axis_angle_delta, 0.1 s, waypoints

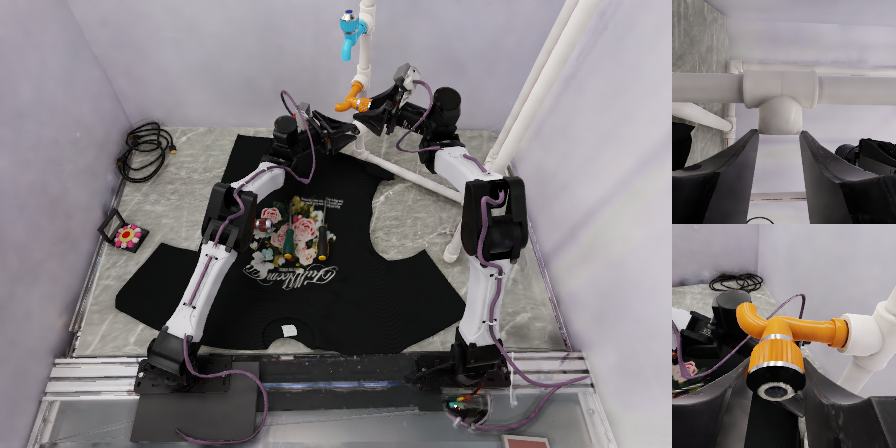R 540 -88 281, 41 91 9, 90 -41 13, 37. L 605 -72 143, 50 -87 4, 4 7 100, 36. Camera -190 9 945, 53 -4 -85, -2 -100 3

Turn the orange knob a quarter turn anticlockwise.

right position: -0.4 0.0 0.9; rotation: -0.35 -0.93 0.10 19.6; gripper: 0.0
left position: -0.3 -0.4 0.0; rotation: 0.34 -0.10 -0.94 1.2; gripper: 0.0
